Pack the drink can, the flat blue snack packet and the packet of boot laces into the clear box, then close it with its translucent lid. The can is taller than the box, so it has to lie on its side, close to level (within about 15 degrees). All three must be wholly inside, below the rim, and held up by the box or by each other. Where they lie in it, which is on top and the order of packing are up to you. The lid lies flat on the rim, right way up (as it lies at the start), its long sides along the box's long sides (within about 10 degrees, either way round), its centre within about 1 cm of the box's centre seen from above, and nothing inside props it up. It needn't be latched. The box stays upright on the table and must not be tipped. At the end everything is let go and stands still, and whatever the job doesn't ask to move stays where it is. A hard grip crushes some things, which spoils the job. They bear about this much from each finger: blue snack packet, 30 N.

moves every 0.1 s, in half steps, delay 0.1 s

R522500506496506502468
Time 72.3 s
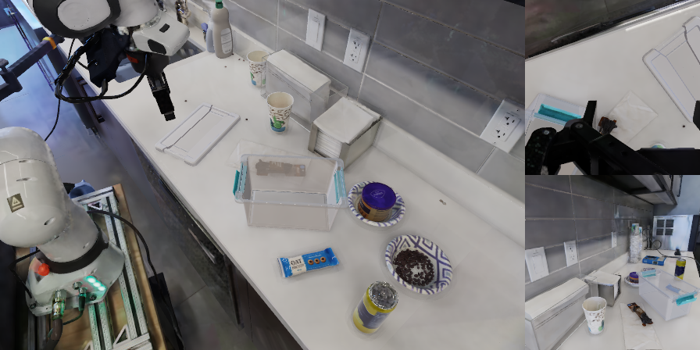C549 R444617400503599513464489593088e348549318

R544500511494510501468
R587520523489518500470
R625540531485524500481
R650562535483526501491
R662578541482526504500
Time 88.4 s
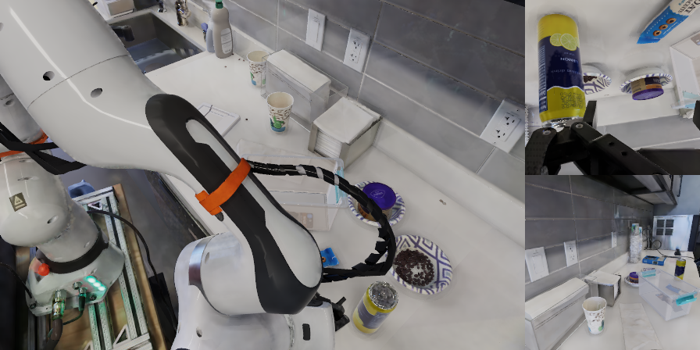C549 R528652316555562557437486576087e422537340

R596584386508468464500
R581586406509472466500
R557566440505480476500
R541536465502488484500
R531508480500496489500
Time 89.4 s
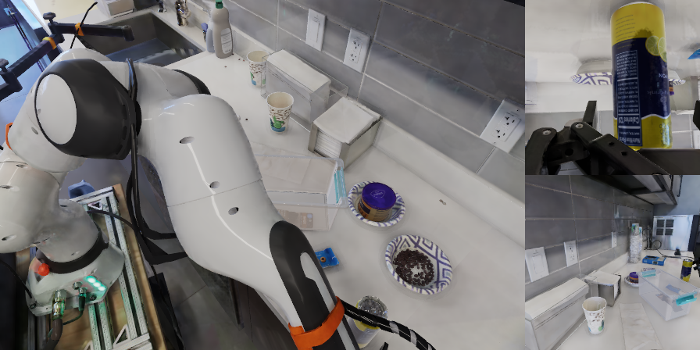C549 R545664298553546572420498560087e458565333

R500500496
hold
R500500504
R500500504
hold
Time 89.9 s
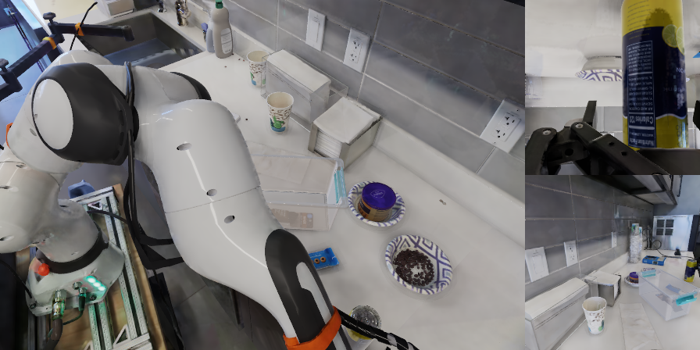C549 R546664297555544571421500561087e458565332

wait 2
R498514505
R496530511
R495546513
R495558513
R497548508
R498536501
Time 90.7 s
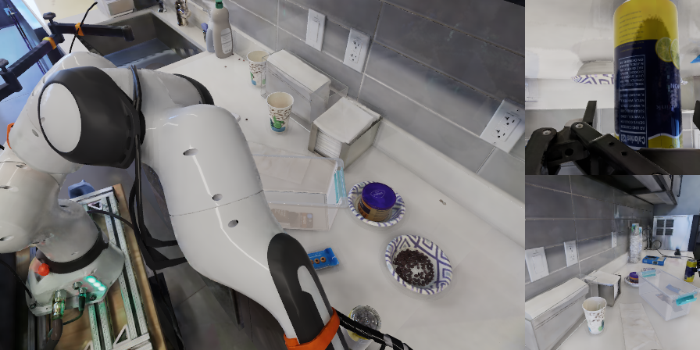C549 R545667299555543572420500561087e459566332

R500520496
R500512491
R502508490496502502460
R502508490496502502460
R503508492496502502460
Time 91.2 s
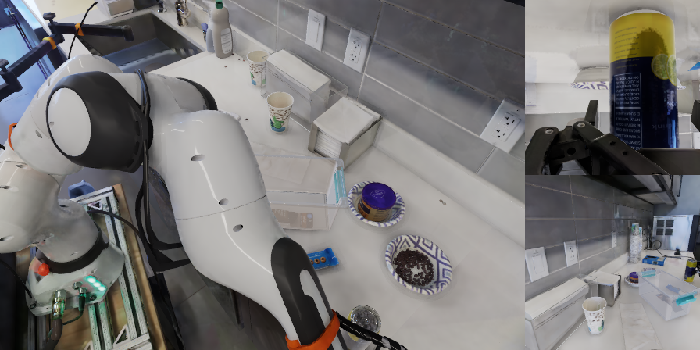C549 R545671300555543572420500560080e460568332

R501508493498500501460
R502506495498500501460
R501504497498500501460
R501504497498500501460
R501504497498500501460
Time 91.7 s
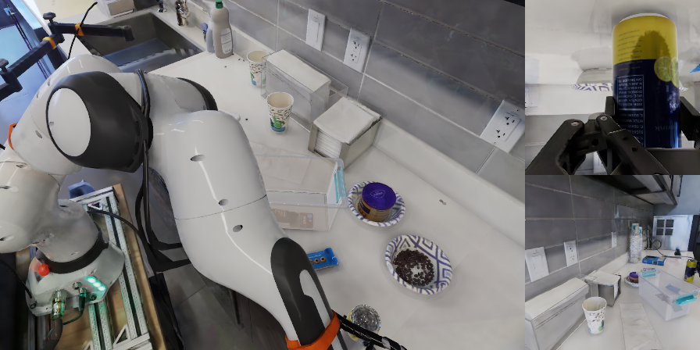C549 R545671300555543571421500561058e460568332

R501504497
R501504497
R501504497
R501504497
R501504497
R499504498
R499504498
R500504500
R500504500
R500504500
R500504500
R498504501
R498486501
R498466501
R495424509497504508490
R491384519496508515490
R477350558495516528490
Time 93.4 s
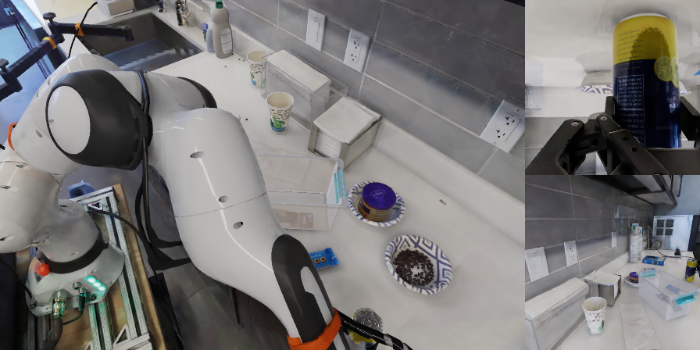C549 R546671297555547569421501562058e458565334

R464326597494524537490
R444336638495532544490e278314557
R427356667498536546490e236320504
R412388683502536545490
R420422651513526529490
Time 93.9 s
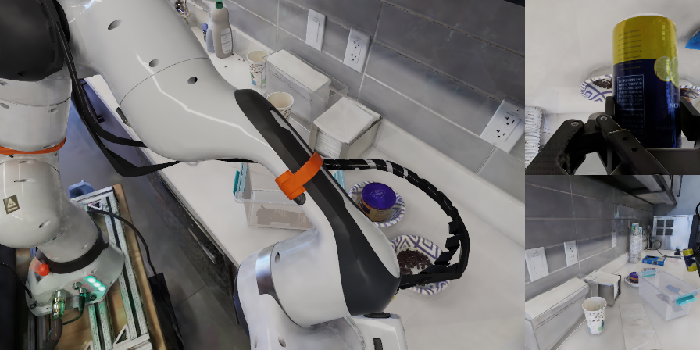C549 R544651308547574547435494575058e438546347

R423436643517524525490
R432448608521518517490
R430456609515520524490
R442460602514516518490
R439460620509520526490
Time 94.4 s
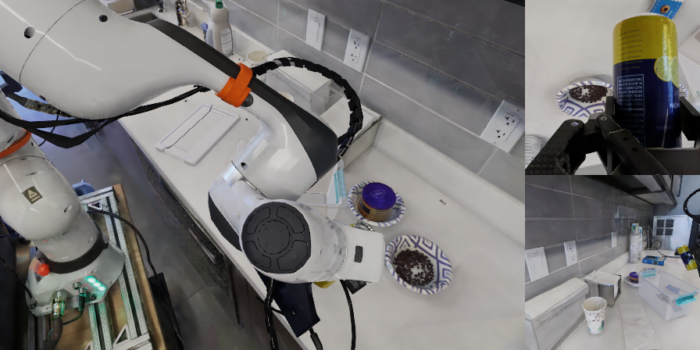C549 R535643326540584537449486585058e412534336

R446466596508518523490
R437468606501522532490
R445476579502518525490
R433474597497524534490
R422474612493528544490
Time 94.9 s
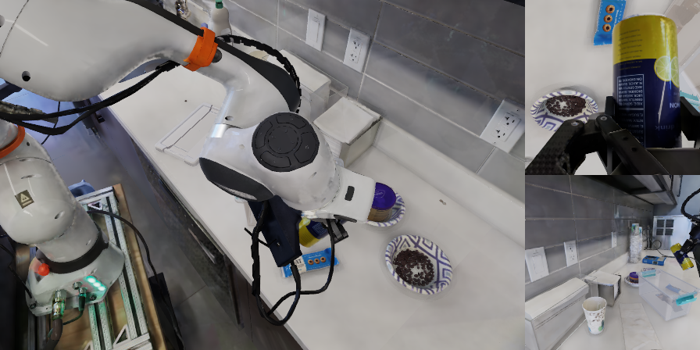C549 R531639342532590531460482590058e404533332

R410472633489534555490
R407472641487536560490
R411474635483538562490
R418490617479540562490
R426506606475540563490
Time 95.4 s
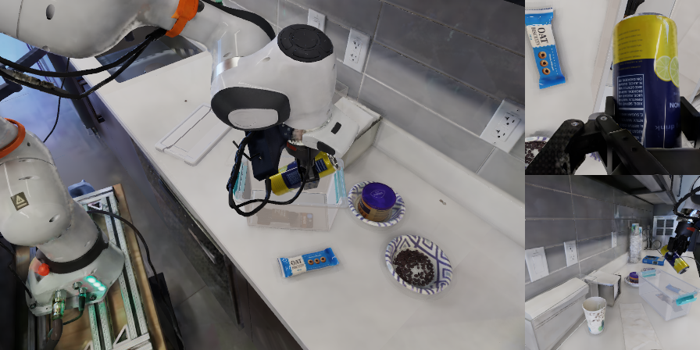C549 R520636368510597522482480596058e402532336

R444532577476534556490
R458552553478528549490
R472542525485520535490
R477522508491514524490
R478498499496510517490
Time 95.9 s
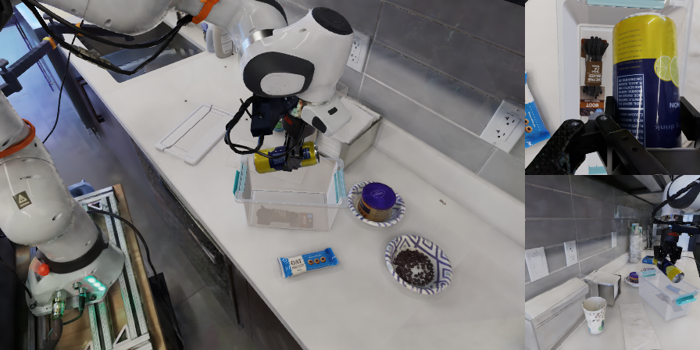C549 R512644385486598510504490599058e413534348

R473480499499508513490
R471474498501508513490
R469476498501508513490
R471480498500506511490
R472486497500504509490
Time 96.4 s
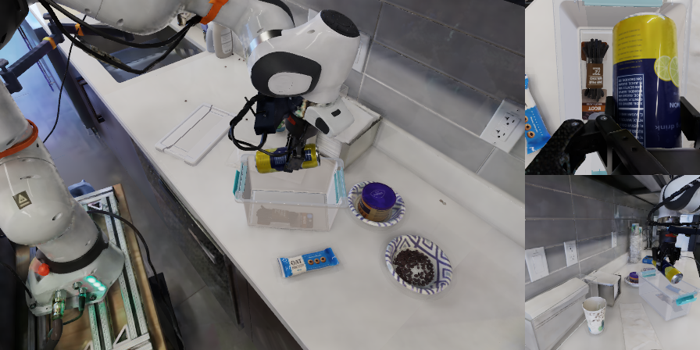C549 R512644385483598510507491599058e415535350

R478492499501502506490
R485498500
R492502501
R496506502
R498506501
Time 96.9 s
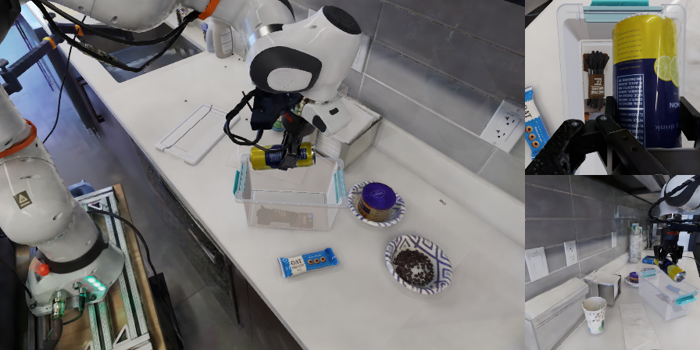C549 R509642385480597510509492599058e414534349

R497506499
R499504498
hold
hold
hold
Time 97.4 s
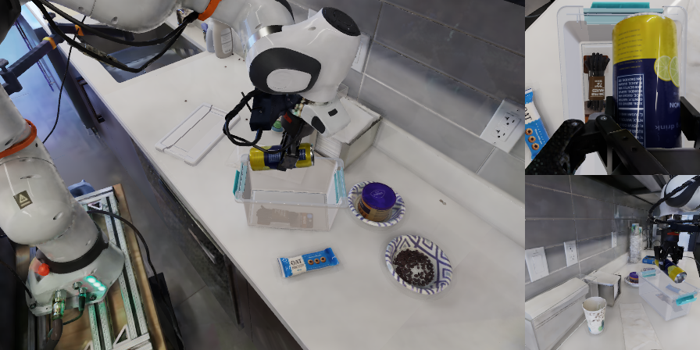C549 R509642385479597510509492599058e415534349

hold
R517512499
R532524499
R551542497
R570558496
R568576496
R562588497
R547598497497494499490
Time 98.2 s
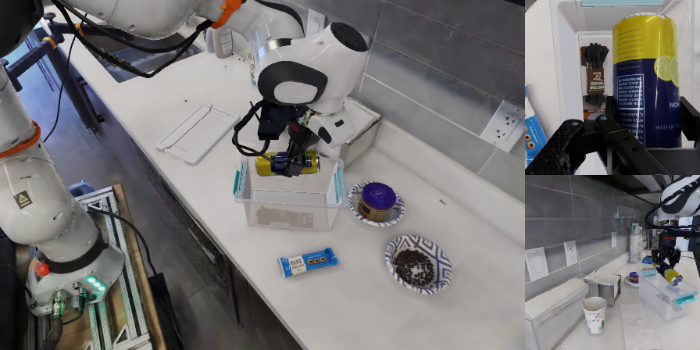C549 R513649384479597512511491599058e419536352

R536600497
R529598496
R524598496
R520596496
R518596496
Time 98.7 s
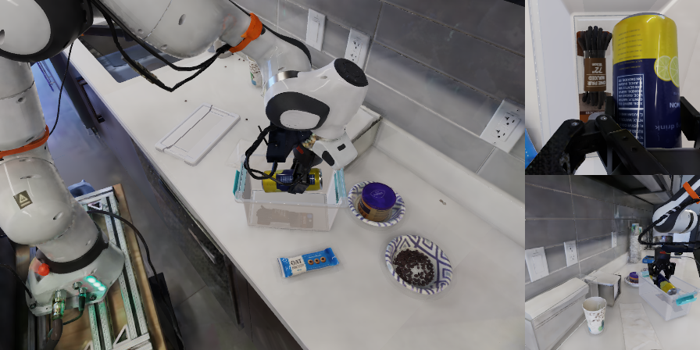C549 R517665385479597510511492599058e428541359

R514582496
R512568497
R512554497
R512546497
R510534498
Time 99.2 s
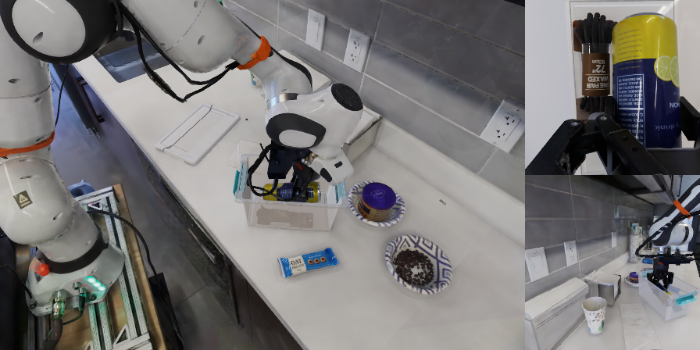C549 R517677384479597510511492599058e433545363

R510526498
R510518498501496497514
R510516498501496497505e514506492
R510514498501496497505
R509514496
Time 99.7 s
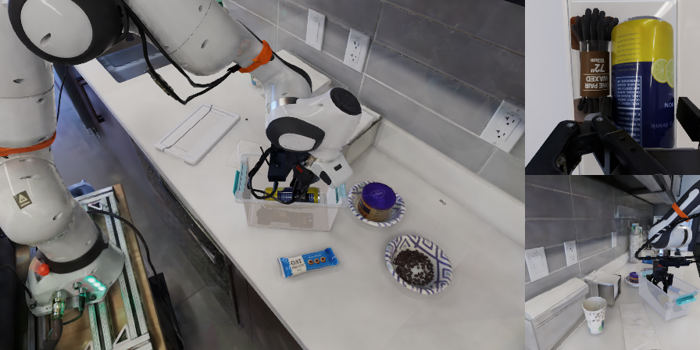C549 R518679385479597510510492599063e434546364

R506512493
R505510491
R503508492
R501508493
R501508493
